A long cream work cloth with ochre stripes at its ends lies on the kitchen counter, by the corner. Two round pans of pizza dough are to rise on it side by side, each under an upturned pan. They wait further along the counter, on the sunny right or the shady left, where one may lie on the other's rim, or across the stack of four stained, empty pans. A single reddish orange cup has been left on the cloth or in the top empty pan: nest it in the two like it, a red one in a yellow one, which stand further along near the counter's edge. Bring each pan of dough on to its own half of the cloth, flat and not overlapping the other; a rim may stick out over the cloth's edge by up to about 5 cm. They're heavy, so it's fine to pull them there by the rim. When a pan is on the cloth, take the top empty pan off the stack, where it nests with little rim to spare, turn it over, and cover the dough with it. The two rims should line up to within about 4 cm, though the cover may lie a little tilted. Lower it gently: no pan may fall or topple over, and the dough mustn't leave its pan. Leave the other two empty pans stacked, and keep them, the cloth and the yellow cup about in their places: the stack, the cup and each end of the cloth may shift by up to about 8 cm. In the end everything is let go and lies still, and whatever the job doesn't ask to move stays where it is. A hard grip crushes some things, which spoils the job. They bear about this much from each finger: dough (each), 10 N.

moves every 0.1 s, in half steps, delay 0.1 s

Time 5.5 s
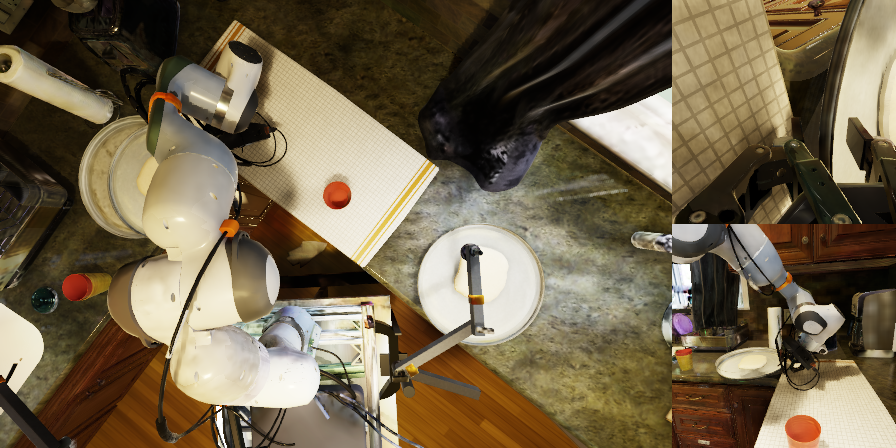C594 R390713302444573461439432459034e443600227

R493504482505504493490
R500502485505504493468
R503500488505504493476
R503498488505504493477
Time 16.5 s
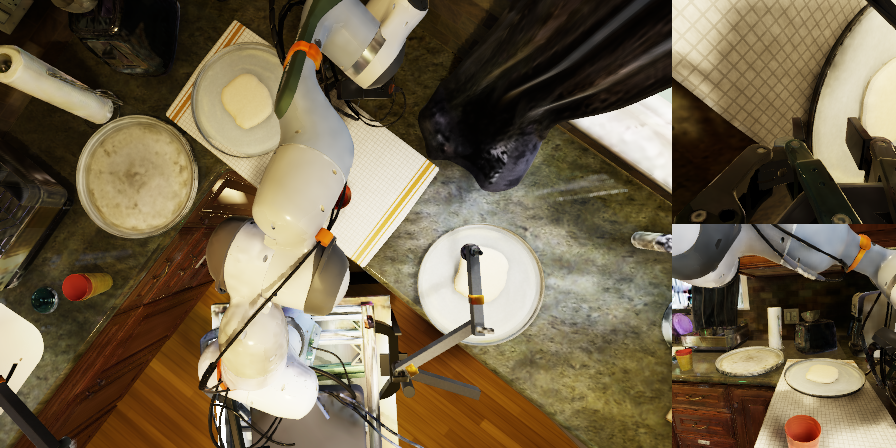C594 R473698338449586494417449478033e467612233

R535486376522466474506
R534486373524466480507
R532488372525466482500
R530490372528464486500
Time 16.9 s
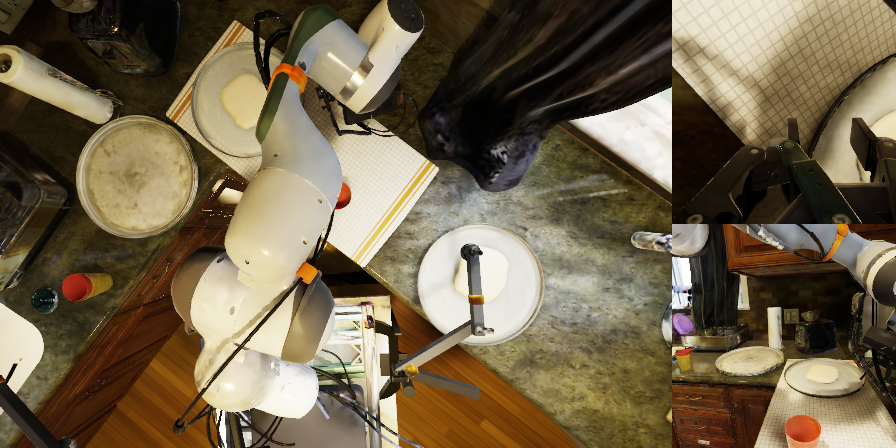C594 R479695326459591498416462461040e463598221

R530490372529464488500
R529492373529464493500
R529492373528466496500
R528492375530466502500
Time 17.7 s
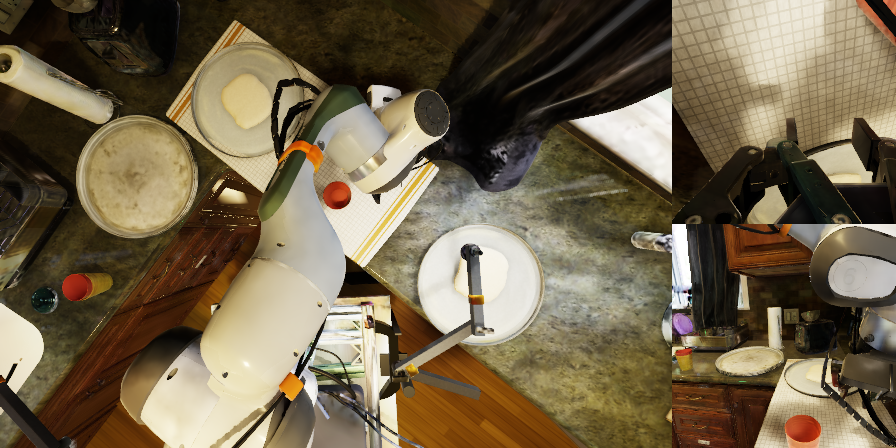C594 R490692296459591510433477430041e459582197

R512490405524472515500
R504490417521476513500
R498492443515482511500
R494492452514484508500
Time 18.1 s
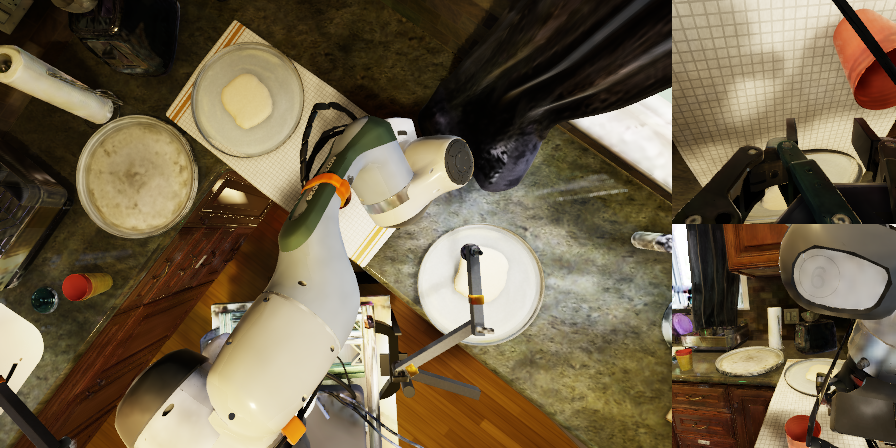C594 R494691284453587514442481421041e459580190

R494492458511484509500
R495494461511484509500
R498494462511486509500
R499494465510488506500
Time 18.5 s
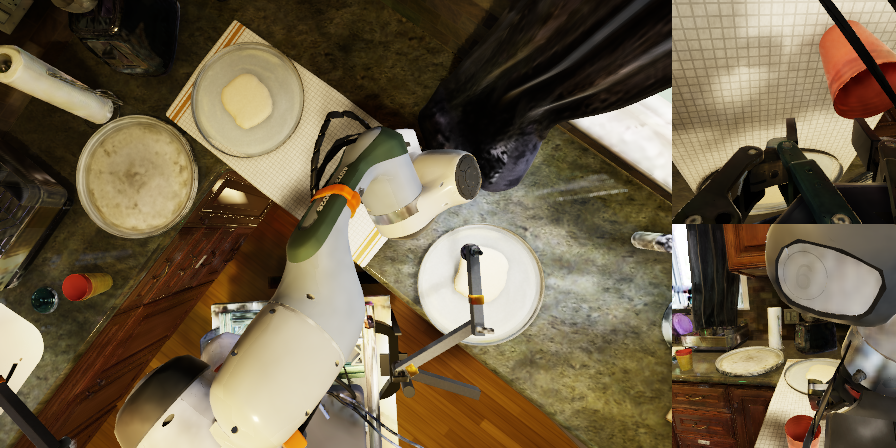C594 R494691279449585514448482417041e459579188

R499494467510490506500
R498492469510490506500
R498492469510490506500
R496492474508492506500
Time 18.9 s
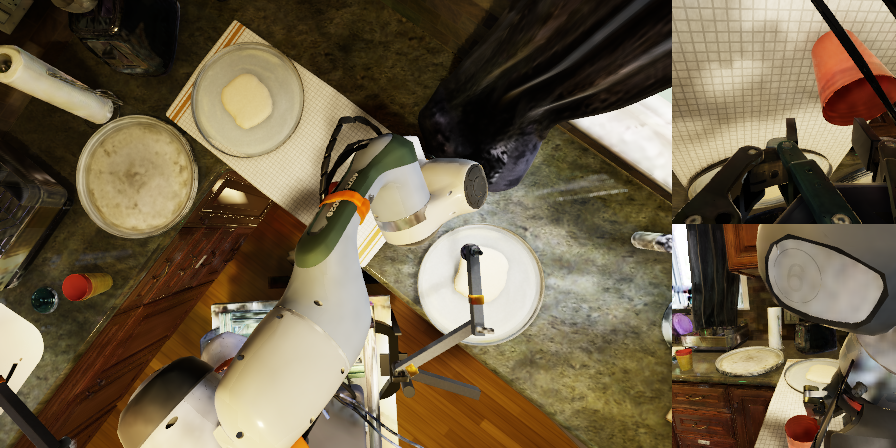C594 R495691276447583514451483415041e459579188

R493494480507494505500
R492494484507494505500
R491494485506496502500
R493494486506496502500
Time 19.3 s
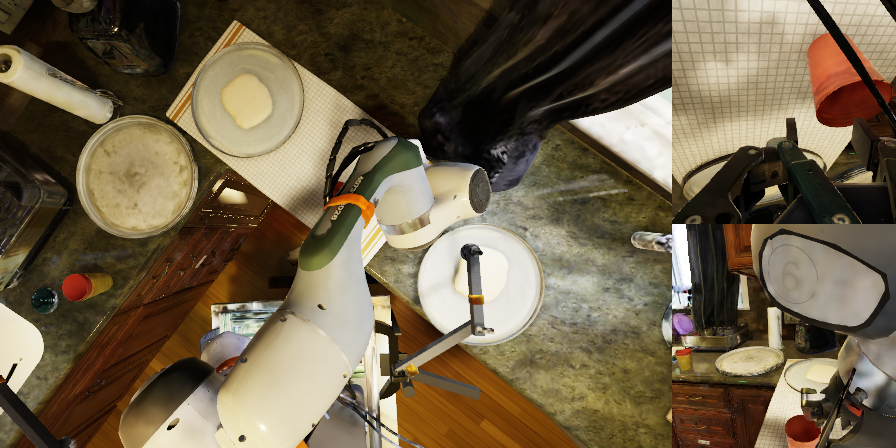C594 R495690275446583514452483414041e460579187

R493494486506496502500
R494494489506496502500
R495496491
R497498497
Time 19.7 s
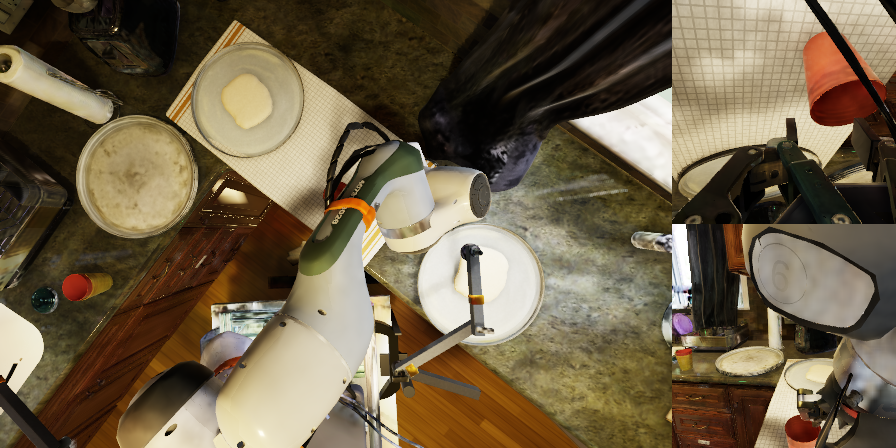C594 R495690274445582515454485413041e459579186

hold
hold
hold
hold
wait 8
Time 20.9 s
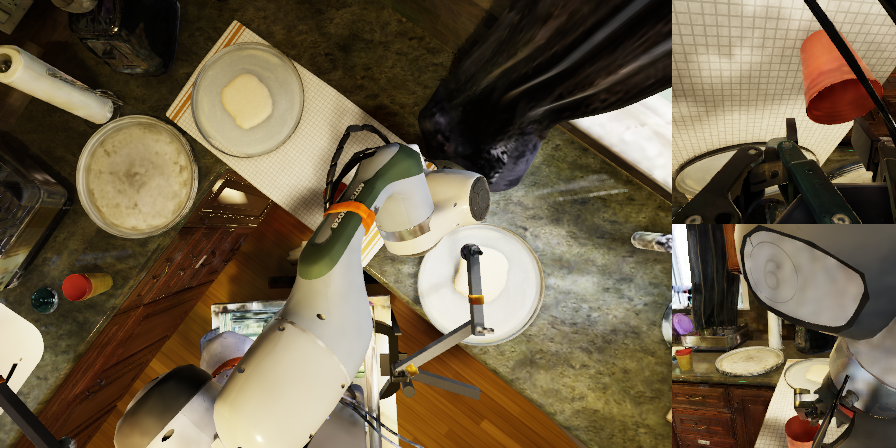C594 R494690273444582515454485412041e459579186

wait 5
R488524508
R472546514
R464564518
R459572515
R465562511
R470550509
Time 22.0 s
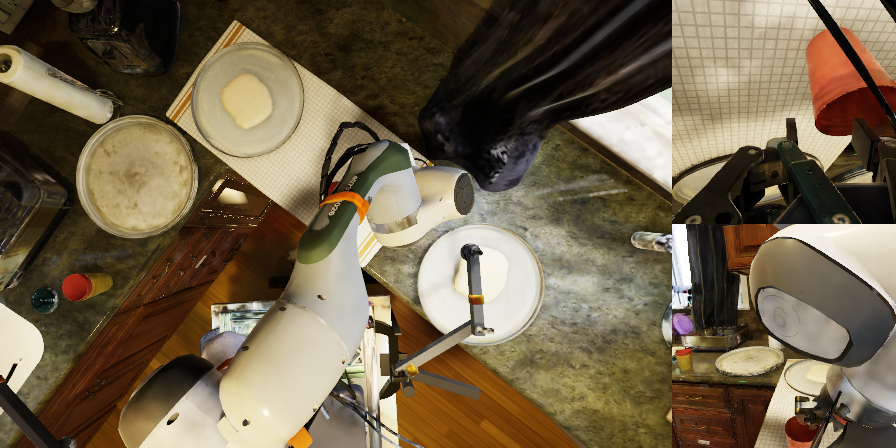C594 R490697276443581515454484413041e460580189

R481532505
R488518504
R493510501503500497460
R496506500503500497460
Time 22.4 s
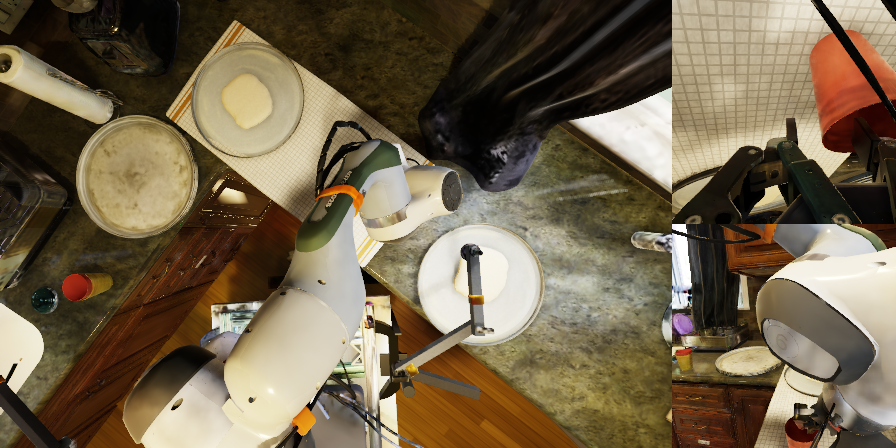C594 R487702277443581514454483413040e460580191

R496504498502498496461
R496504498502498496470
R496504498502498496479
R496504498502498496488
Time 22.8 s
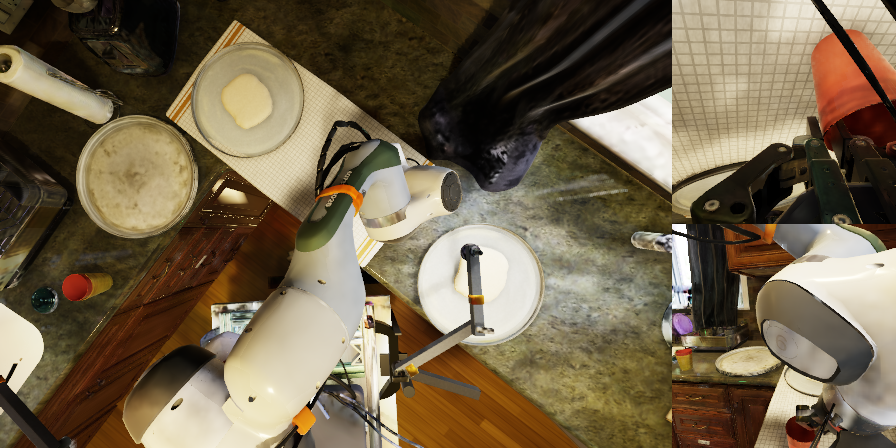C594 R487702277444581515454484413008e460580191

R497502497501498498495
R498502495501498498495
R498502495501500498495
R498502495
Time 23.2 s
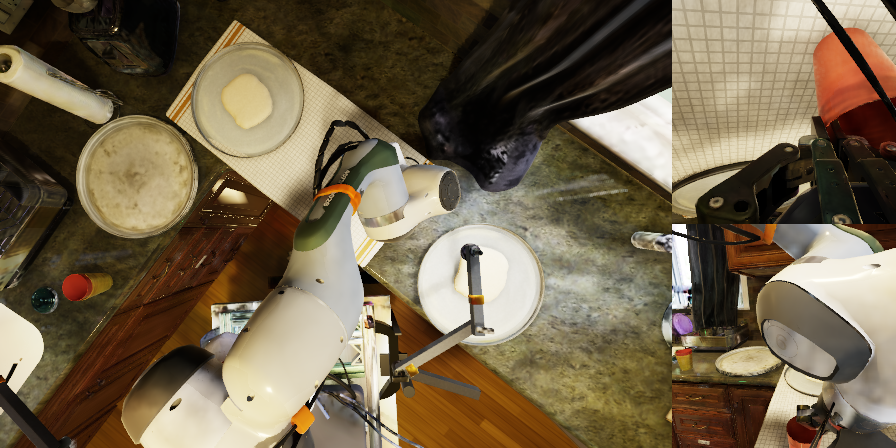C594 R487702277444582515454485412004e460580191

R500502496
R500502496
R500502496
R500472496
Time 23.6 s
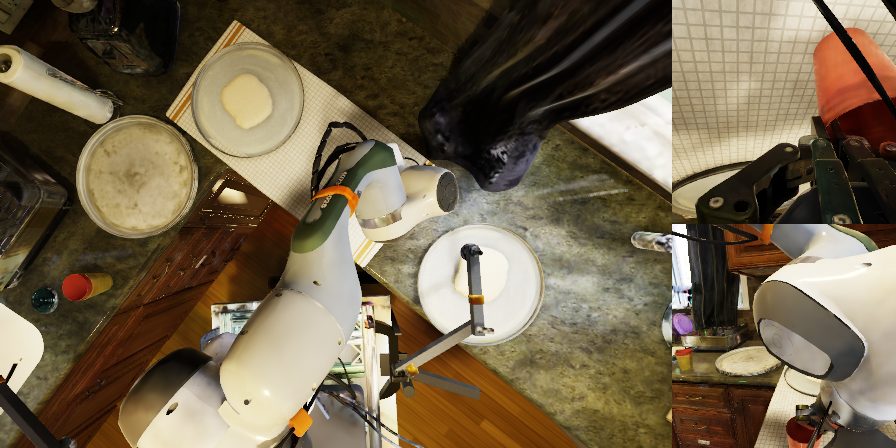C594 R486702277445582515454485412004e459580190

R500442496
R500412496
R500388496
R501404498
R503430499
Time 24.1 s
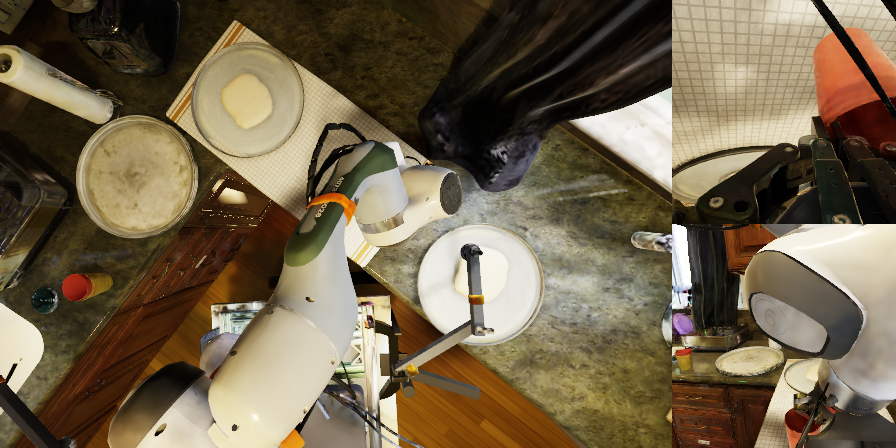C594 R486694277445582517454487412004e458579186

R503458499
R503476497493500501495
R503484497493500501495
R506484500
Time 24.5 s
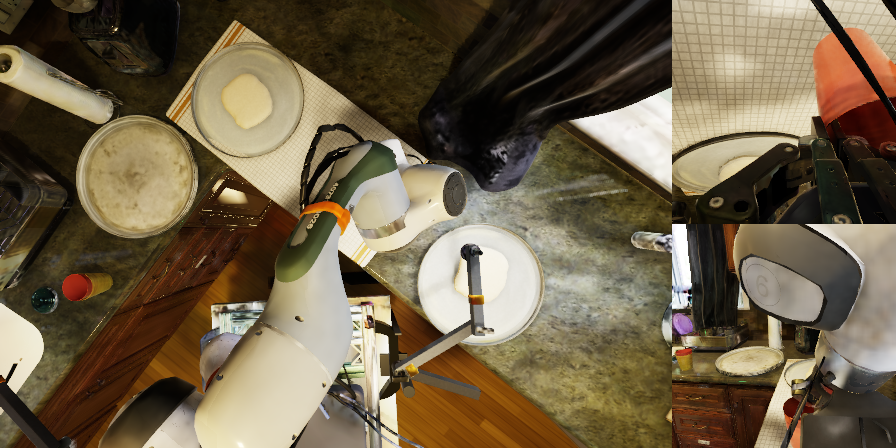C594 R486689276445582517454487412004e456578183

R505486504
R505490504
R504496502
hold
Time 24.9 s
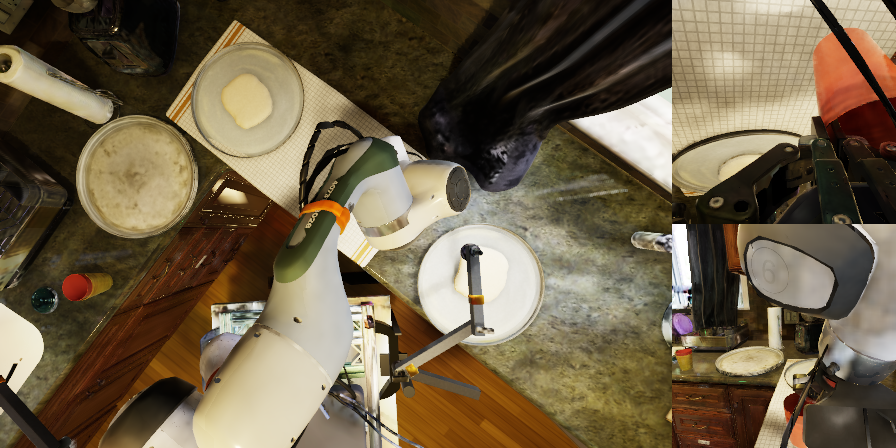C594 R486687277445582515454485413004e456578183

R503504499
R503504499
R502504501
R500504500
R500504500
R500504500
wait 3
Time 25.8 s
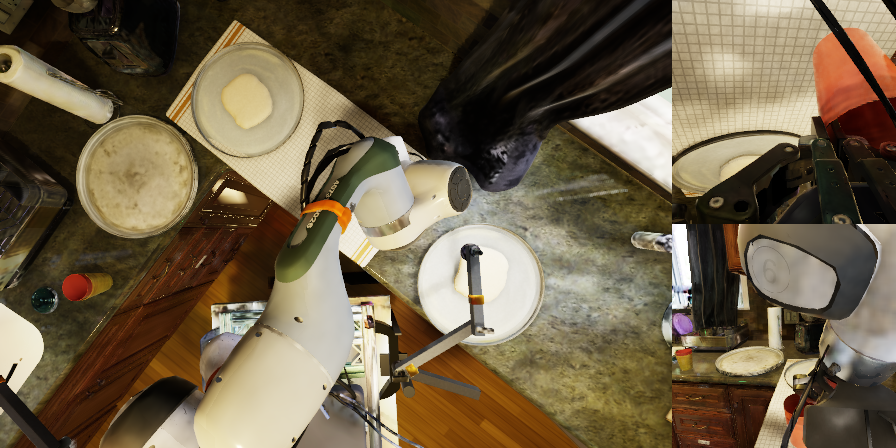C594 R487687276445582515454485413004e456578183

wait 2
R471490503500496500495
R443480502500494500495
R417470502502492501495
R427470498
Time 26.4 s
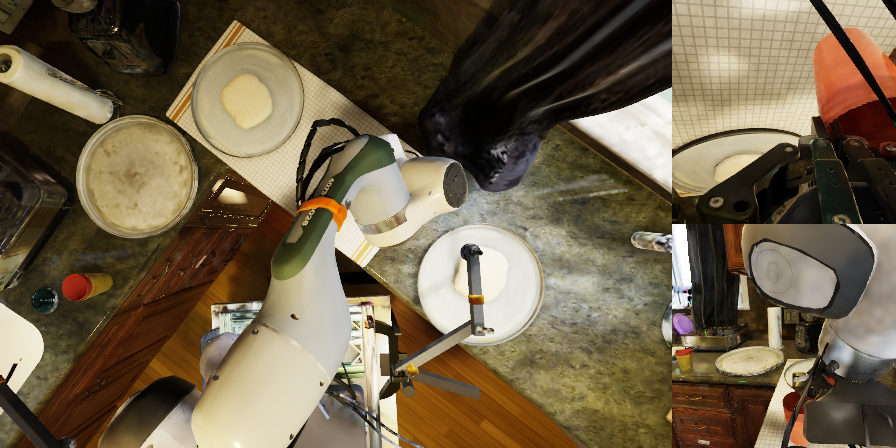C594 R483687277444582513456484412004e455578183

R419466492500498500495
R411464489500498500496
R401462489500498500495
R418468488
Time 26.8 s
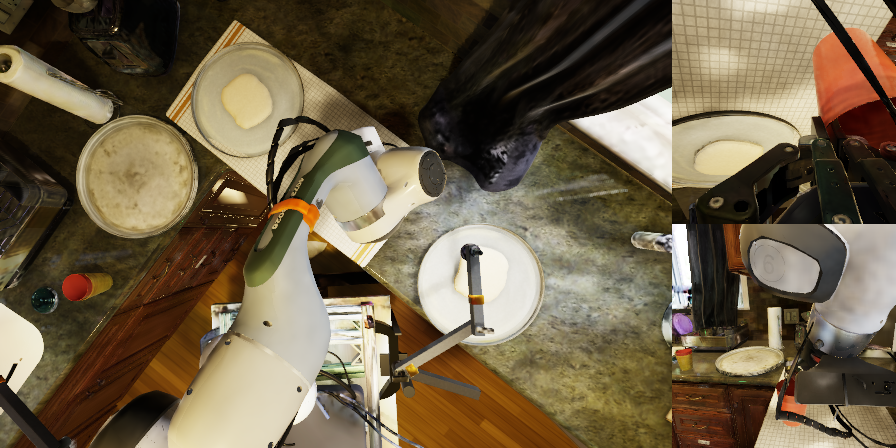C594 R473683278443582511460484410004e452577180

R416468489502500501496
R414466488502500501496
R402464489502498501495
R417470491
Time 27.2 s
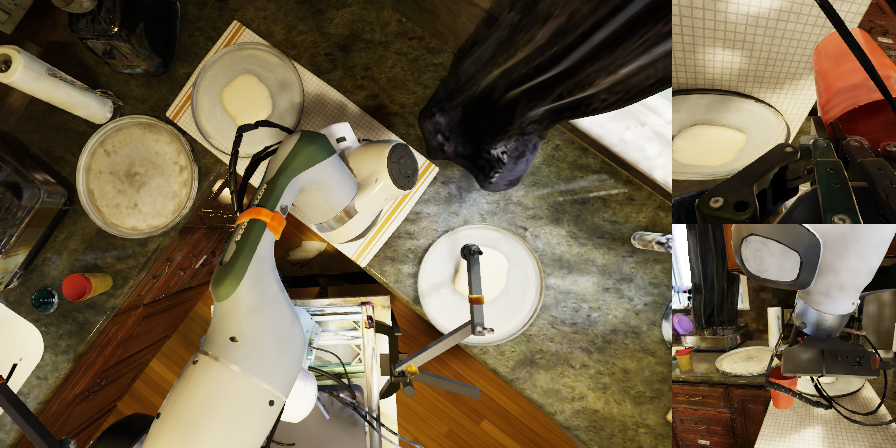C594 R462680278444582508464484408004e449576175

R413468490504500502496
R409468490503500503496
R401468489
R420474490
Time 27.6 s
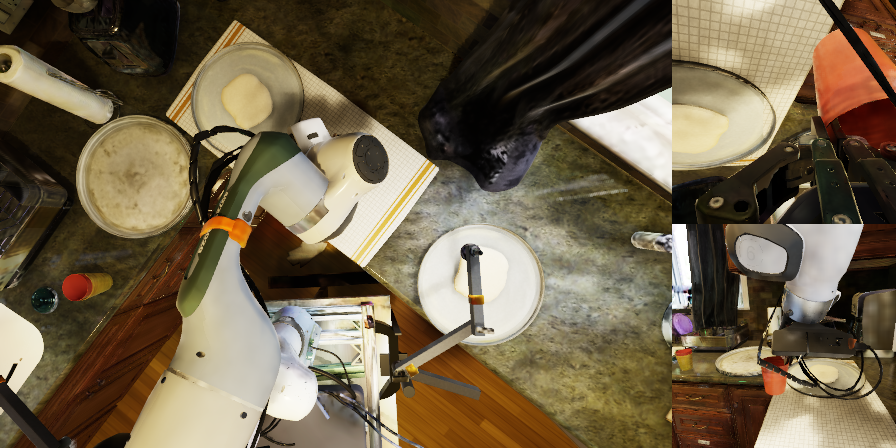C594 R451676277444582506467484407004e446576171

R417474487503502503496
R415474486504500502496
R402474485504500502496
R420478488
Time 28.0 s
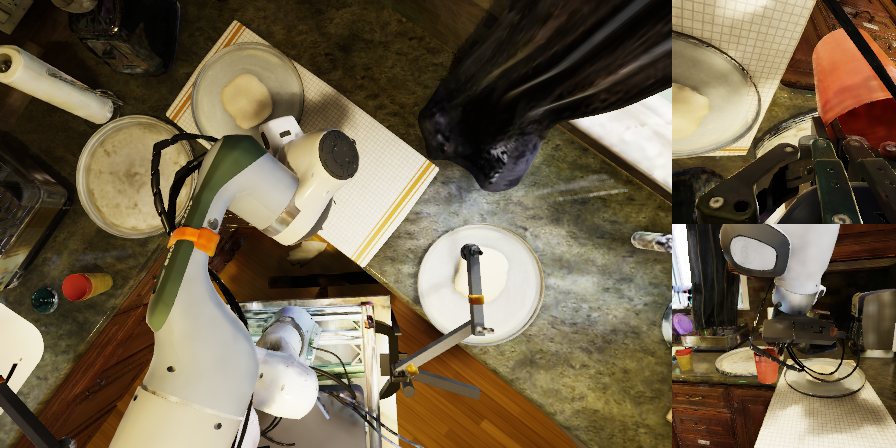C594 R439673277443582504470484406004e444576167

R419480486504502502496
R417482485506502502496
R405482484506500502496
R425486488
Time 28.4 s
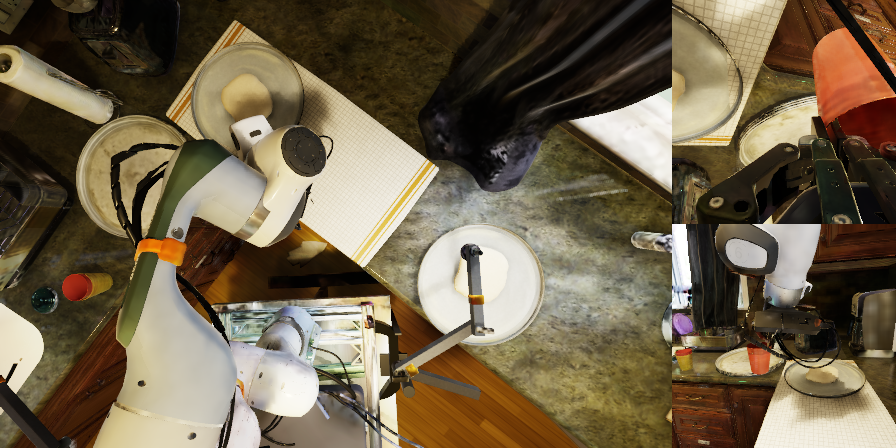C594 R428670275443582501474483405004e442576163

R422488485504502502496
R418488483504502502496
R406488480504502502496
R426490484504504502496
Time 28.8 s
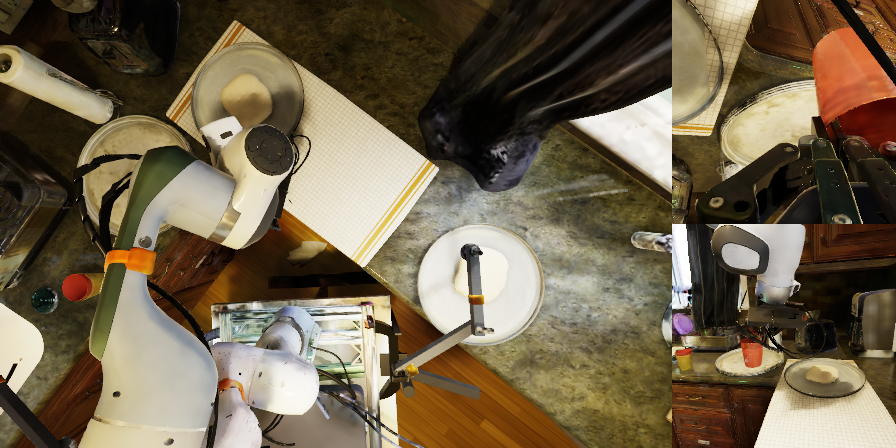C594 R416669273443582499478483404004e441576160

R423492481506504502496
R421492478506502502496
R409494475
R429494479504502502496
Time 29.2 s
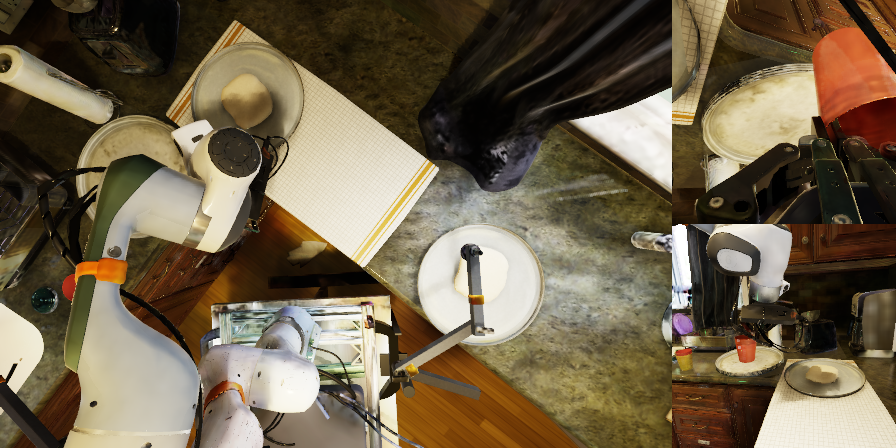C594 R405668271443582497481483403004e440577158

R426494475
R422494474504502502496
R411496469505502504496
R430496475
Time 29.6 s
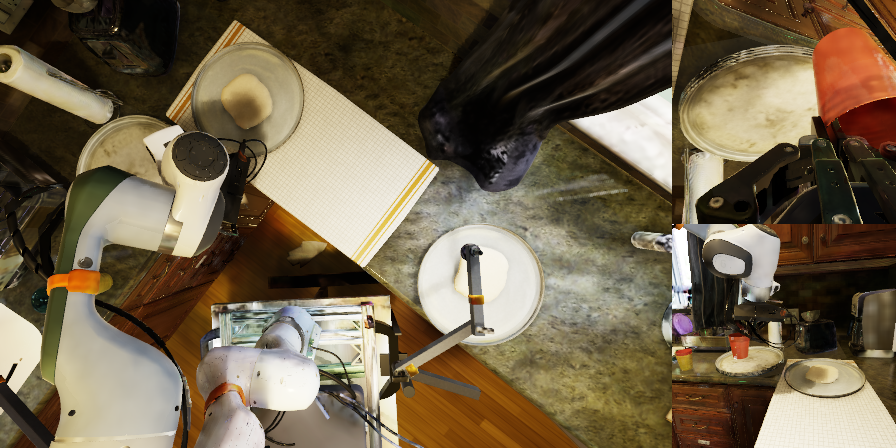C594 R394668268443582495484483403004e439577156

R430496471504502502496
R429496468
R416494463504502502496
R434496470
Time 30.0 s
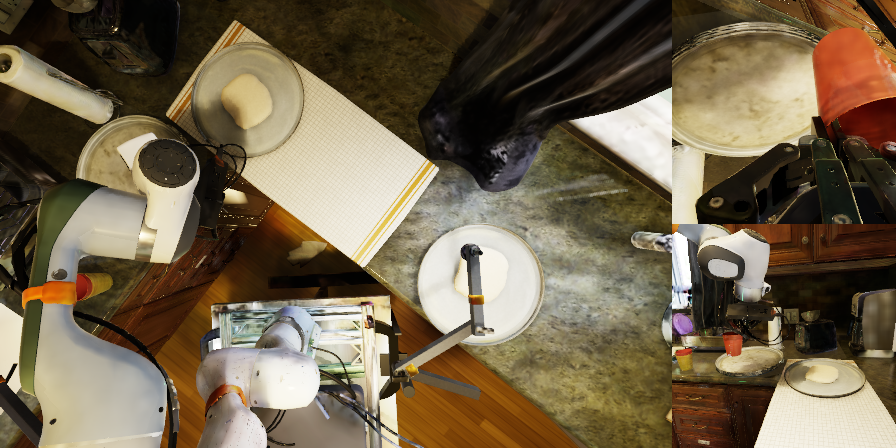C594 R383668264443582493487483402004e439577155

R434496466504502502496
R430494464503502503496
R420494458505502504496
R438494467505504504496
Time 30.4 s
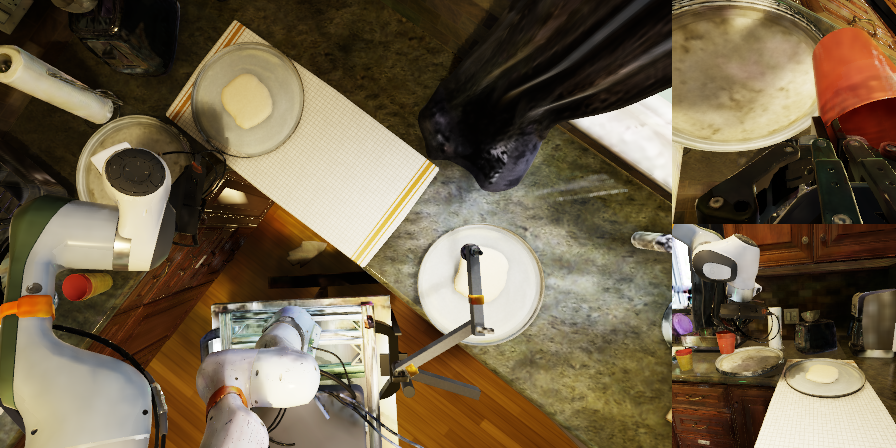C594 R372668259444582491491483402004e438577154

R437494463504504502496
R435494458503504503496
R425494451503502503496
R442494463
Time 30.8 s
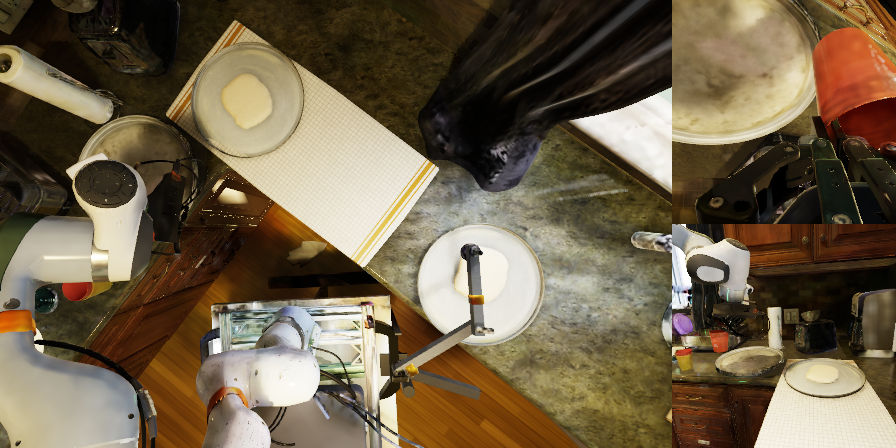C594 R362667253444582490494483402004e438578153

R442492458
R438490457503504503495
R428490448503502503496
R443490459
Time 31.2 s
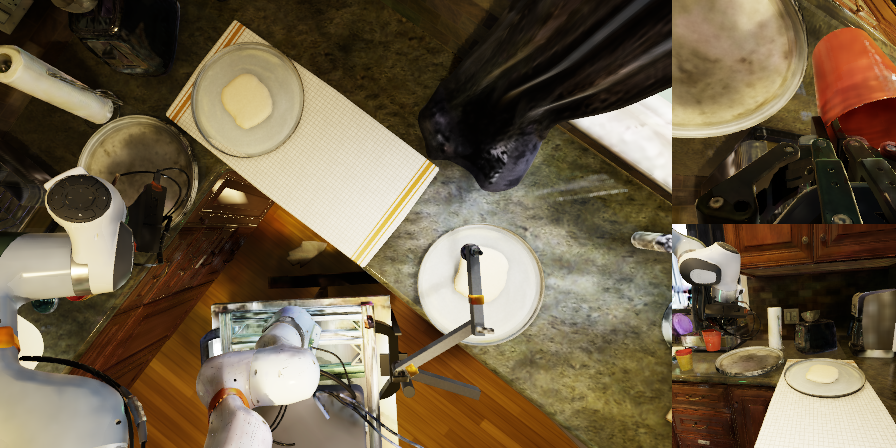C594 R352668247444582488496483401004e438578151

R442488458
R438486457503504503496
R427484448503502503496
R442486458
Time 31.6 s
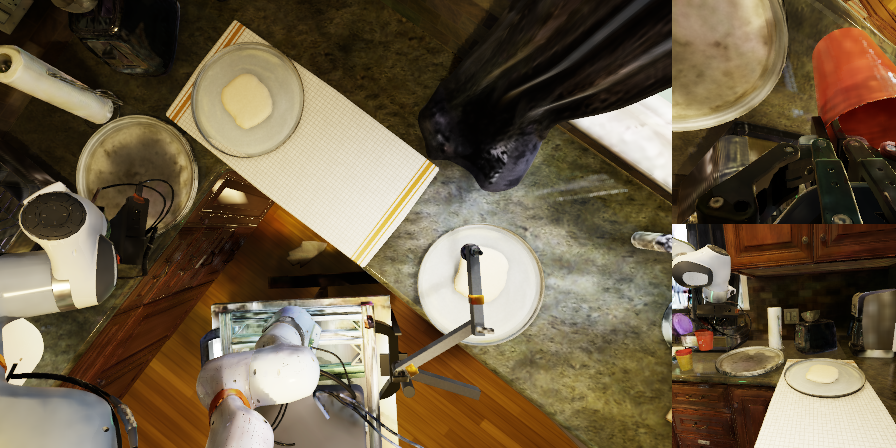C594 R344668240445582487499484401004e438578150

R438486457503502503495
R434486455
R426486449502502505496
R438486461500502504496
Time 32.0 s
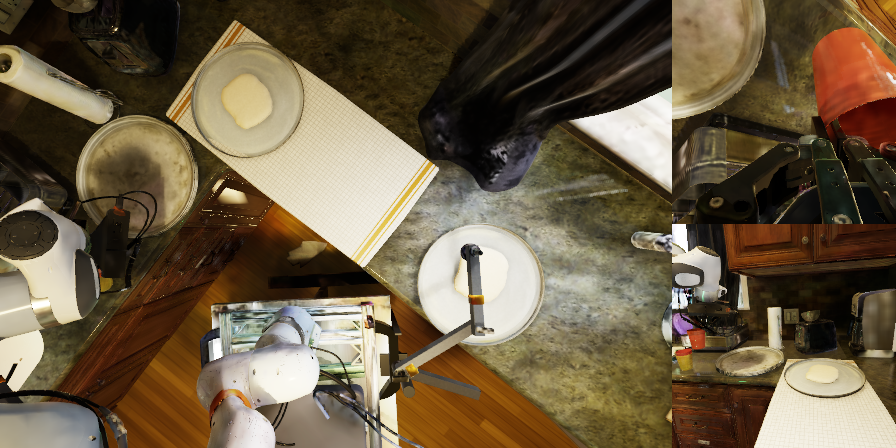C594 R335667232446583486502485401004e438579149

R435488460
R428490459500502506496
R418490453500502506496
R433492463498502506496
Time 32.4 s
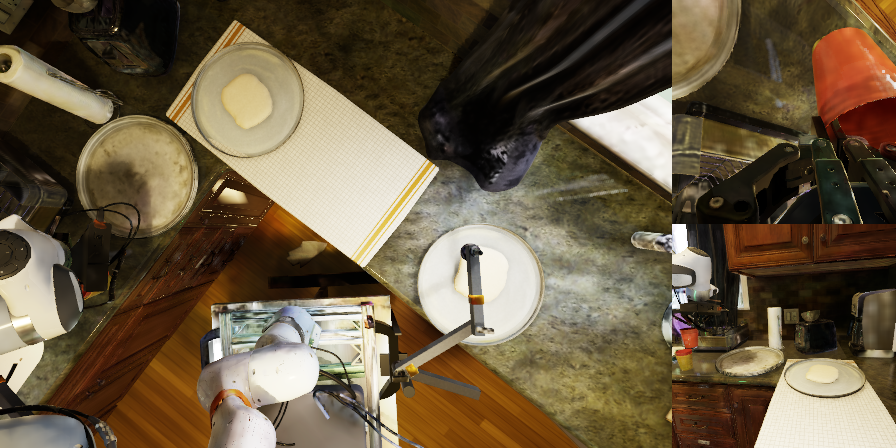C594 R326666225446583486504486401004e437579149

R429494464498502506496
R427496467498502506496
R421498465498500506496
R434498472
